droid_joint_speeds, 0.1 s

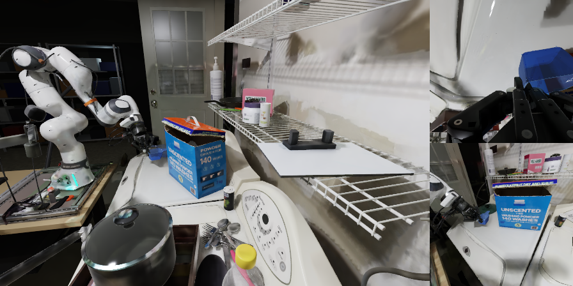R joints -13 -24 8 -163 -66 149 120, 415 -100 107, 35 -54 -77, 90 42 12, 2. Camera 610 -1129 539, 15 92 -35, 99 -16 0

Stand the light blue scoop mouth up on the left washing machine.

[-0.08, 0.25, 0.07, 0.05, -0.43, 0.03, 0.49, 1.00]
